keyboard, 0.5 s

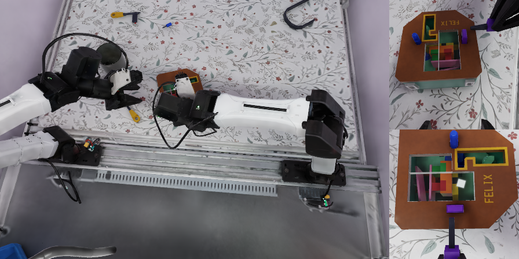R -24 745 312, -15 85 51, 97 3 24, 11. L -174 720 346, 73 66 17, 19 3 -98, 41. Camera 854, 0 95 31, 100 -1 0

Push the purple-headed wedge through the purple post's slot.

R> s1 x11 L> x1
